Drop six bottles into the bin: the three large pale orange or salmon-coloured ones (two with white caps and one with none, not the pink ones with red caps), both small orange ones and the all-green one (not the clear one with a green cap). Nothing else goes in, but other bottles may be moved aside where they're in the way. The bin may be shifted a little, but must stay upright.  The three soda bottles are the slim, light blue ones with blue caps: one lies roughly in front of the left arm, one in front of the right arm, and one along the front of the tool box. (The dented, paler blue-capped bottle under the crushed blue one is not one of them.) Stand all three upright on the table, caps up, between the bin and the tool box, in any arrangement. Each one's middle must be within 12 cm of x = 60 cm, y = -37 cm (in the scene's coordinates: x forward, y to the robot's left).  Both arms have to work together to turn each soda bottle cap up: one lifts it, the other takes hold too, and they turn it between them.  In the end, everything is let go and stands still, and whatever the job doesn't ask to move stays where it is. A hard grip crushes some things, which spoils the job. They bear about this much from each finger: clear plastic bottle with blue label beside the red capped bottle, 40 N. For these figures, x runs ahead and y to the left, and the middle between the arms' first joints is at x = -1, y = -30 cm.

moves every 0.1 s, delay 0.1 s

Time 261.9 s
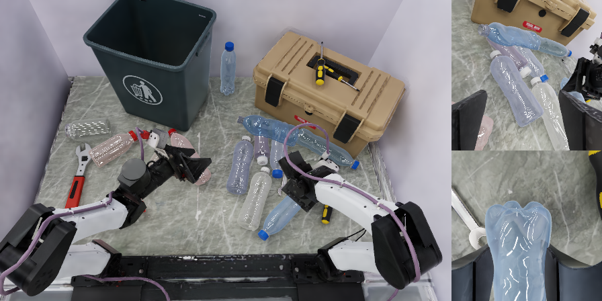C558 R564732350531586540570508429047 L489693365573498569558449437081

R509450512502512500490 L509498493489482481500
R507453519503517500490 L509499492489482481500
R506458523503522500490 L508502493489482481500
R505461526503525499490 L509505492488482481500
R506462528504527499490 L509505492489482480500
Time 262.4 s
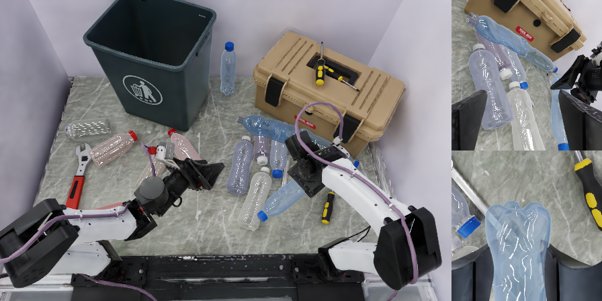C558 R565717356534586537560511420047 L497693358561496579556431454081

R506460529505528499490 L511503493489482478500
R507460529506528499490 L513499494490481477500
R508459529506528499490 L520494497490481474500
R509460527506528499490 L527487500491481472500
R509461526506528499490 L531486505493482472500
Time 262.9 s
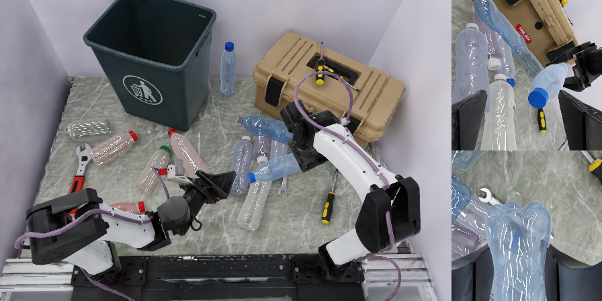C558 R564707368541586530537514408047 L504698352549499587549418471081

R509461525506527499490 L532488509493483473500
R509465521506525499490 L532490513495485476500
R510468516505523499490 L533491514496488478500
R511475508504518498490 L534492516497491481500
R510479503503514497490 L535495516497493484500
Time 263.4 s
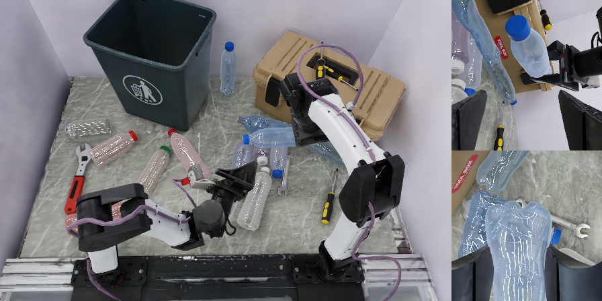C558 R564695382546586523507522403047 L520692356530493595526405485081

R509484498502509496490 L535495519498494486500
R508486497502506496490 L535498520499495488500
R508488498502504496490 L524505515499497493500
R507488499502504496490 L521508515499498496500
R507488499503503497490 L517508517499498497500
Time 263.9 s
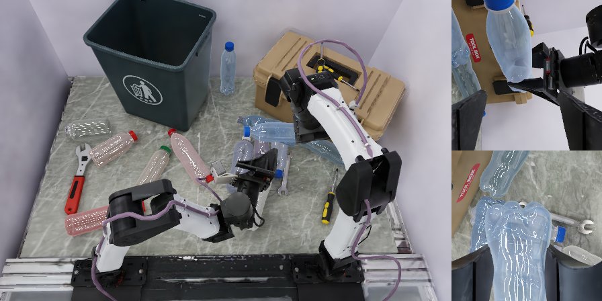C558 R565694382547586519500522402047 L534688361523489597509401486081

R507488500503503497490 L519504520499498496500
R506490500502502497490 L515508516
R504491500502502498490 L512512513498499500500
R502494499 L511513511499499500500
R501499499 L512513512
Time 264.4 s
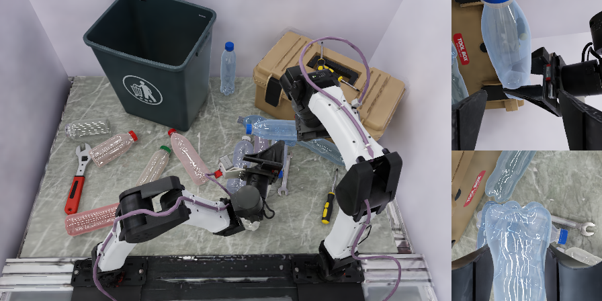C558 R566691382550584520498524403047 L539685366520487597502401486081

L511513512499499501500
L508512510
L508511510499499501500
L508511510499500500500
L509513511
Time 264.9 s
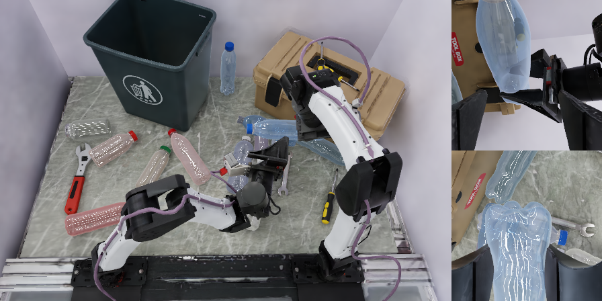C558 R567691382551584519497524403048 L542684368519486597499401486081

L507515509
L506514507
L505514504
L504514504
L504514504
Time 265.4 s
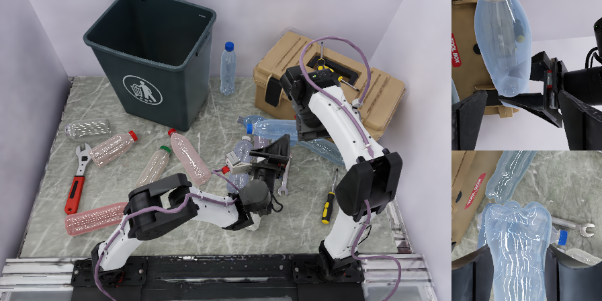C558 R567691382551584519497524403048 L543685370518486597498401486081

L504514504
L504512503
L504508502
L503501500
L502498499
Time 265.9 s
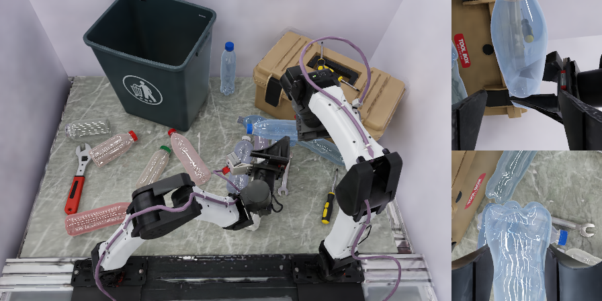C558 R567691382551584519497524403048 L544689371518488598501401488081

L501497499
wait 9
L500499503
L500500505
L500500513500499499500
L500502521
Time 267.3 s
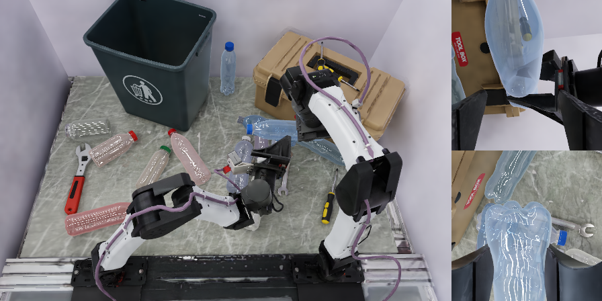C558 R567691382551584519497524403048 L544688371519487597500401487081

L500504528
L501507532
L502510528
L504509522499502502500
L504509515
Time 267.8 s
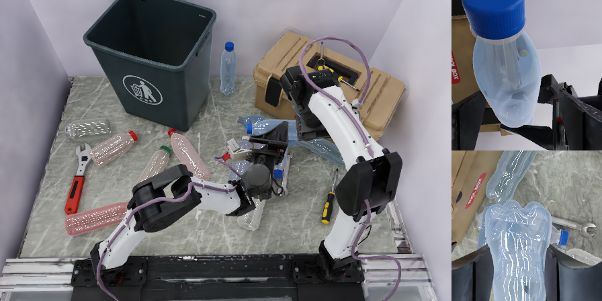C558 R567691382551584520497524403048 L543685382516486598498401486081

L505509510
L504509506499501502500
L503509504
L502509502
L501509502
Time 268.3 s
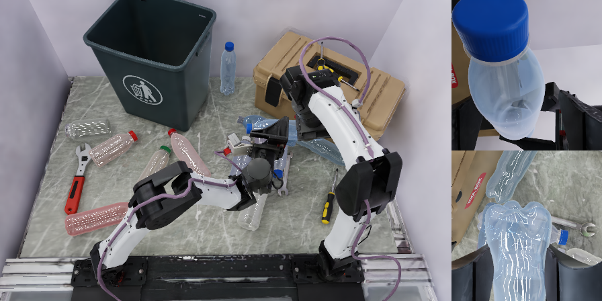C558 R567691382550584520497524403048 L544685385517486597497401486081

L501509502
L501508502
L500505501499500502460
L500502501500500501460
L499499500500500500460
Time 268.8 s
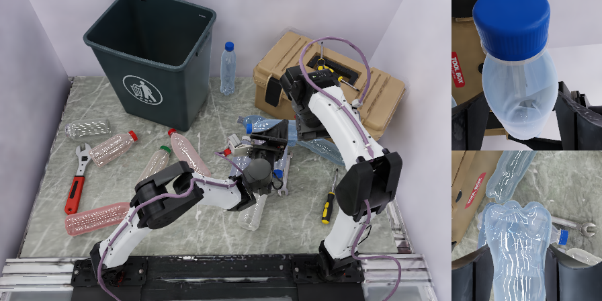C558 R566691382550584520497524403048 L545688385518488598500401488060

L499498500501500500460
R500500499500499502490 L499497500501500502460
R499500499500499503490 L499495499501500503460
R498501499500499507490 L499493499501500507490
R497500498500499511490 L498490499501500511490
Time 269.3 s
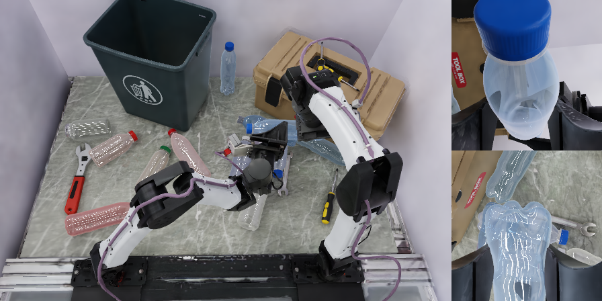C558 R566691382550584520497525403048 L545688385518488598501401488050

R495500498500499517490 L498486499501501517490
R492499497500499522490 L497481498501501523490
R489498497500499527490 L496476497501500528490
R487498497501498529490 L495475497501500531490
R484498498501498530490 L494476498501499532490
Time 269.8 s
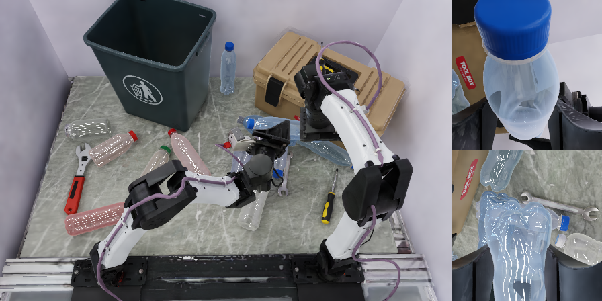C558 R566692382532593519491524403048 L545686385522491597518403487050

R482498499501498530490 L494477498501499532490
R479497500501497530490 L492476498501498532490
R477496499501497530490 L492476498501498533490
R475495499502497531490 L491476498501499533490
R474493498502497531490 L491475497502499533490
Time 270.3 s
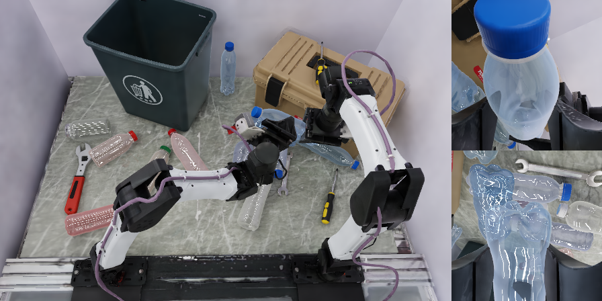C558 R563693381504598520482520404048 L545681385524497597546413486050

R473490498503496531490 L490474496502499533490
R472488498503496531490 L490473496502498532490
R471486498504495532490 L490473496502498532490
R469484497504495532490 L489473495502498532490
R468481497504495533490 L489472495502498531490
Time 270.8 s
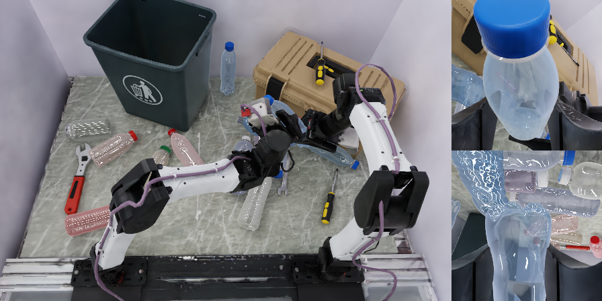C558 R558694381473594520474513404048 L546676385526505596574435484050

R468479497504495533490 L489472495502498530490
R469478497504496533490 L489473495502498530490
R470479497504496532490 L491475496503498529490
R478483497504496524490 L493481497503498521490
R480483498503497523490 L495483498503498520490
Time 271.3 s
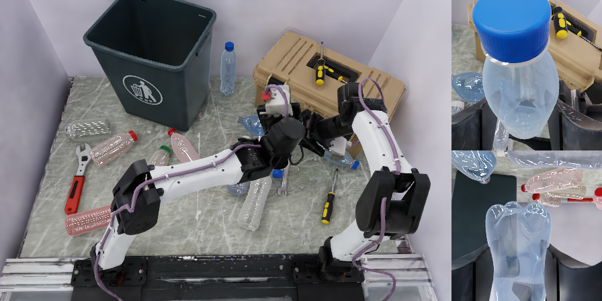C558 R549690381442578523471506404048 L545669384523514596592466482050

R480483498503497524490 L496483499503499520490
R481482498503497524490 L496482499503499521490
R482482497503498522490 L496483498503499519490
R485482498503497518490 L496484498503498514490
R487484497503497515490 L496486498503498511490
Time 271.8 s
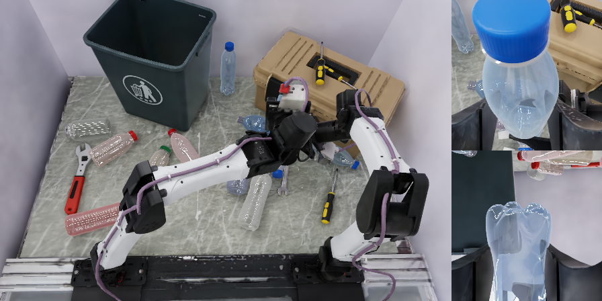C558 R543688381425562524470500405048 L545666384520518596598490481050

R491486499503497511490 L495487499503498507490
R493489498502498508490 L495490499502498504490
R495489499502498507535 L495491499502498503490
R495490499502498506535 L495491499502498502490
R496491499502498506533 L495492499502498502490
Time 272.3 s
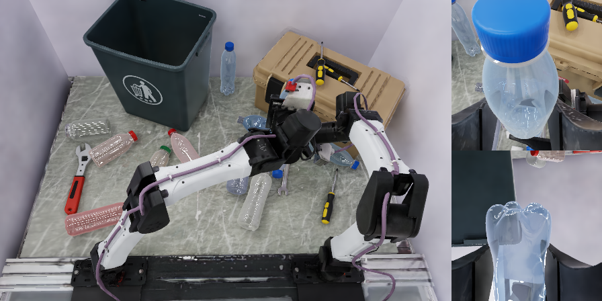C558 R542686380420556524470499405063 L545664383520519596598498480050

R496491499502498505500 L496494499502497501490
R496492500502498504500 L496494499502497500490
R497493500502499503500 L497495499
R498495501 L498498500
R499497501
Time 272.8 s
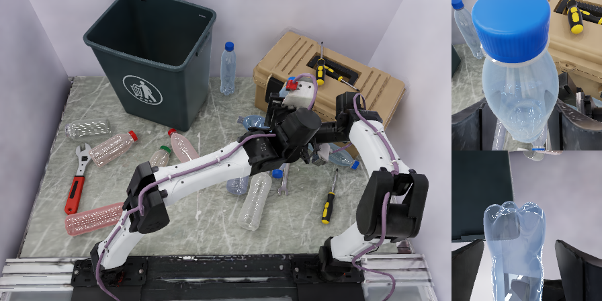C558 R541684380418552524471498404081 L543662384517518597598501483050

hold
hold
hold
hold
hold
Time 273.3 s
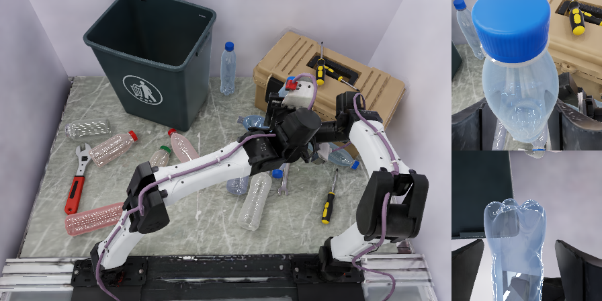C558 R541683380417551524472499404081 L543662384516517597599501483050

hold
hold
hold
hold
R504501499 L498503501
R507501498 L495504502499501501490
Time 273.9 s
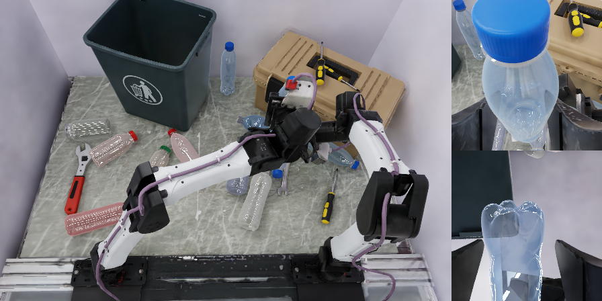C558 R540683380417551524472499404081 L543662384516517597599500483050

R513501497 L487509506498502501490
R516501495 L480508509498502501490
R524500494 L470505514498503500490
R529499493 L463497519499502498490
R535498491 L461493521500503497490
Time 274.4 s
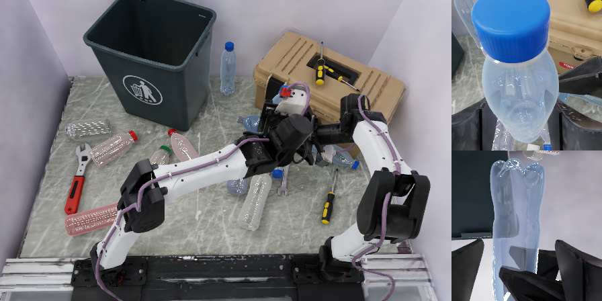C558 R544684378418552524471499404081 L538673386516523596598506482050

R539497489501499500500 L463494520501504497490
R541501484500500497500 L467498519501505498490
R540505478498502495500 L469502519501505499490
R539510476498504490500 L471504521501505500490
R540514476498506485500 L471504522501505501490
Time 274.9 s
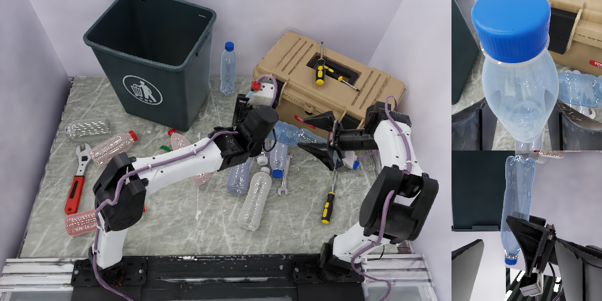C558 R559684374420553528467501406081 L523679394516526595598507482050

R542517476499508480500 L471503523502506501490
R543521476499509478500 L472503524503506501490
R544526478498511476500 L474502525504506501490
R546529480497511475500 L477502527505506501490
R547531483497512474465 L482503529506507500490
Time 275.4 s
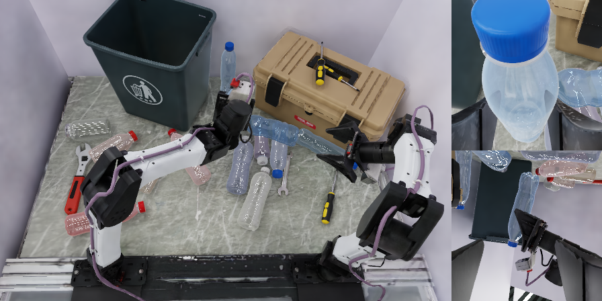C558 R573687367437567539456511411081 L510688404516529594597512480050

R550530486498512472465 L485504532507507500490
R551531488498512472475 L492508535507508499490
R552530489499513471500 L498515537507509498490
R554530490499513471500 L505525539506510497490
R555530491499513471500 L509532539505512496490
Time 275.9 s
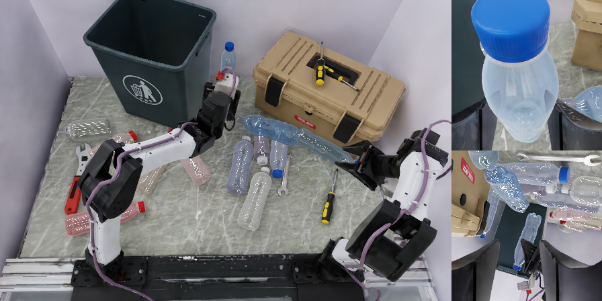C558 R588695362465581547448525419047 L502691416519523595597512477050

R557529493499514471500 L514528540503514491490
R558530495499513471500 L518520541502516487490
R557531500498513472500 L523505544503513488490
R557531505499512473500 L526494545504510489490
R545523506499509479500 L524488531505507492490
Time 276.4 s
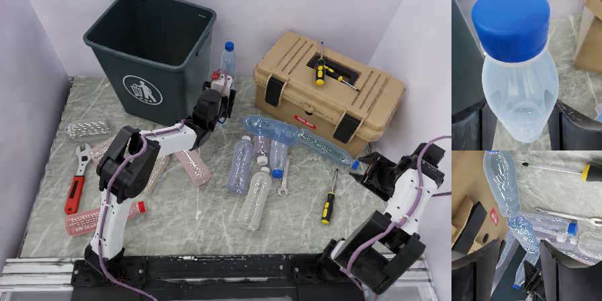C558 R603705359496586550446541426047 L504705431530523593594505468050

R539522511499508483500 L520492525503506495490
R535520514499507486500 L515500520501504497490
R531523515499506489500 L513502523500503498490
R525521511498506492500 L508506517
R518518511498505494500 L505509515498502500490
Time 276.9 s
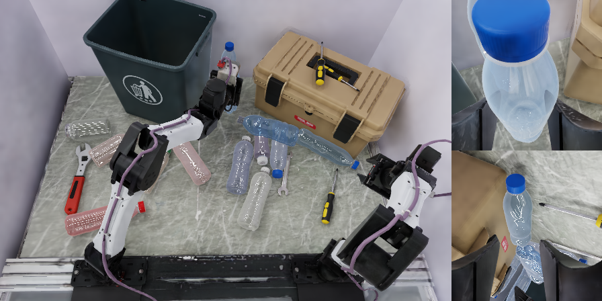C558 R612712363512585551449549430047 L511702440535516592593502464050

R515515510498504495500 L503508514
R512517509498503496500 L504506515
R511518507497503497500 L504506513
R511518506497503497500 L503506512
R511514505497503497500 L503505510
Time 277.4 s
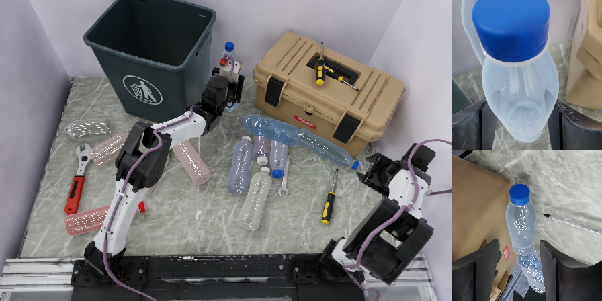C558 R613715366513585552449551430047 L512704444535517592593502464050

R511515505498504497500 L504505511
R510515505497504497500 L503505511
R509515504497503497500 L503505510
R509513502497503497500 L501506508
R510511500497503497500 L500505506
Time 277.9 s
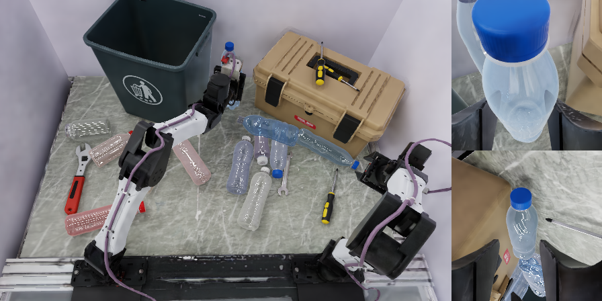C558 R613717368514584552449551430047 L514704446535517592593502464050

R510510499497503497500 L500504505
R510509499497503497500 L501503505
R509509499497503497500 L501503505
R508509499497503498500 L500503505
R506506499498502498500 L500503503
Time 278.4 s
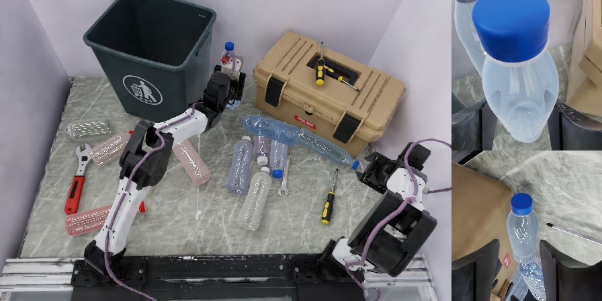C558 R615719368516585551449551431047 L514705447536517592593502463050

R504503499 L500502501
hold
L502499499
L502498499
L501498499
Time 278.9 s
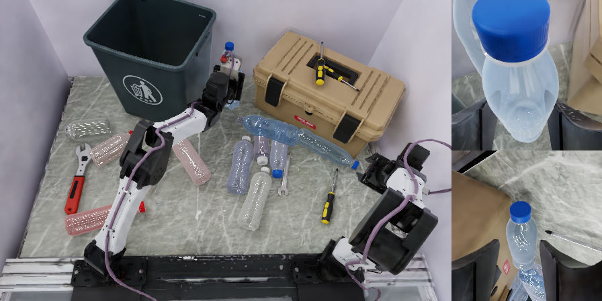C558 R616720368518585549449551431047 L513706448537518591593501463050

L501498499
L501498499
L501498499
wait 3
R499501502 L499501501
R499504504 L499503502501501500490
R500512510499501499500 L499507503
R501520515 L500510504
R501528521 L501513504501502500490
R503530523 L500514505
R505525522501503498500 L499510504
R505519521502503497500 L498504504
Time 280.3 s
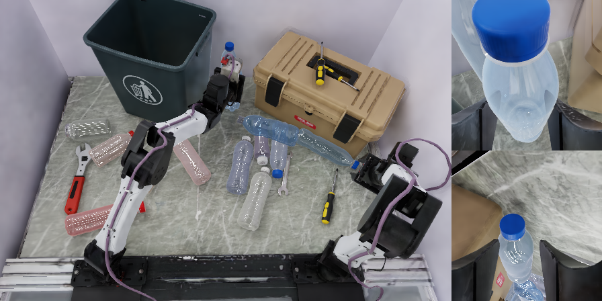C558 R614730373516587547449548428047 L514708448538518591592501461050

R506511517502502497500 L498504503
R506508514502502497500 L498504503
R505505509501502498500 L498504503
R504502507 L498504503
R503500505 L498504503501501501519
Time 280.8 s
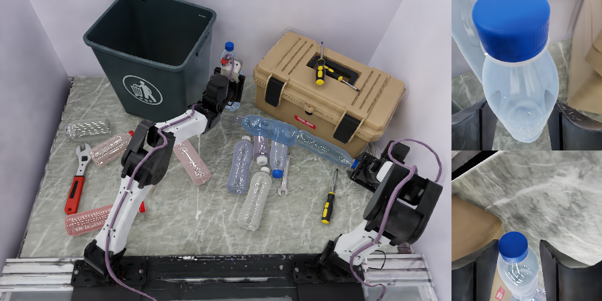C558 R615734377518586548449550429047 L514708448538518591592501461050

R503500504 L498504502500501501519
R503500503500501499460 L499504501500501501517
R502501502500501499460 L500503500
R502499499500501499465 L499499496
R502497496500500499472 L498496493
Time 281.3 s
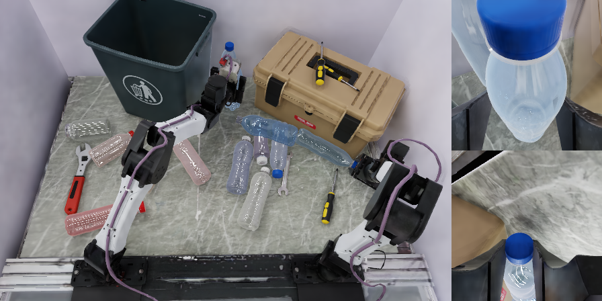C558 R616734378519586548449550430029 L513710449539517590592501460068

R502493488500500499472 L496495488
R502489480500500499472 L494493483
R498482469500498500490 L493482478
R497476461501496500490 L492464475503500498500
R491474458502493501490 L491445470506500496500
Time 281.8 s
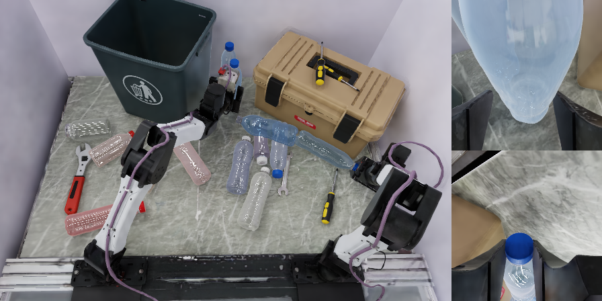C558 R616732373521585548449551431029 L511720445538525589592502460068

R482476457502490503490 L489435465508500495500
R472479459502486505490 L490437460508500495500
R466479462502483505490 L493444457506500495500
R460479466502480505490 L502453454502502495500
R456478470503478505490 L507461452498503494500
